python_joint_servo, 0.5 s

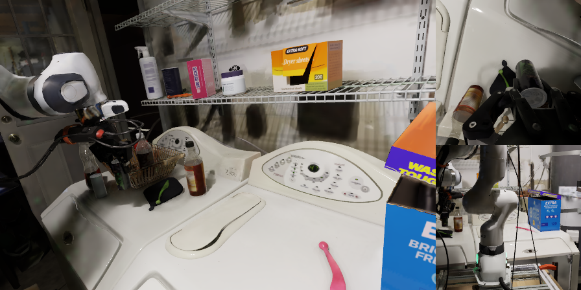R joints 11 -12 24 -147 5 147 1, 400 272 154, 17 9 -98, -52 85 -1, 41. Camera 202 -486 412, 58 76 -29, 76 -64 -13
arm.servo_j([0.197, -0.201, 0.412, -2.560, 0.085, 2.559, 0.010])
arm.gripper.move(0.041)

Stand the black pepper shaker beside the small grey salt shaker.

arm.servo_j([0.251, -0.026, 0.502, -2.391, 0.013, 2.544, 0.027])
arm.gripper.move(0.002)
